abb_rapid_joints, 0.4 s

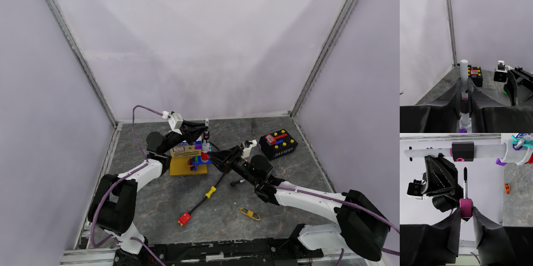R joints 41 77 36 41 -2 91, 294 8 277, 72 70 1, -1 2 -100, 19. L joints -19 96 57 67 45 -20, 388 34 346, 34 -87 35, -93 -38 -2, 12. Camera -123 67 893, 65 -2 -76, -5 -100 -2
T_ROB_R: MoveAbsJ [41.1,76.6,36.2,40.8,-2.3,90.6], vmax, fine, tool0;
T_ROB_R: g_MoveTo 19.3;
T_ROB_L: MoveAbsJ [-19.5,95.7,56.8,67.4,44.8,-19.5], vmax, fine, tool0;
T_ROB_L: g_MoveTo 12.1;

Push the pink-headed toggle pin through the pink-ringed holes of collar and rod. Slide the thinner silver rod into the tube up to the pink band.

T_ROB_R: MoveAbsJ [40.5,77.6,36.8,42.8,-2.4,90.6], vmax, fine, tool0;
T_ROB_R: g_MoveTo 0.0;
T_ROB_L: MoveAbsJ [-19.5,95.8,56.8,67.4,44.8,-19.5], vmax, fine, tool0;
T_ROB_L: g_MoveTo 0.0;
